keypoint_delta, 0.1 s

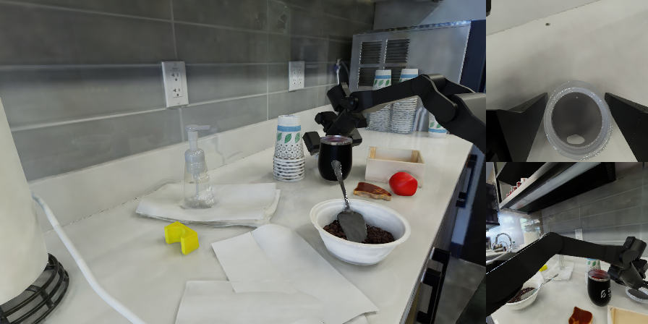R 253 270 903, -24 72 65, 94 0 35, 74. Camera 302, -1 31 95, 100 3 0

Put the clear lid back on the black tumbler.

R497454485512495515504496500
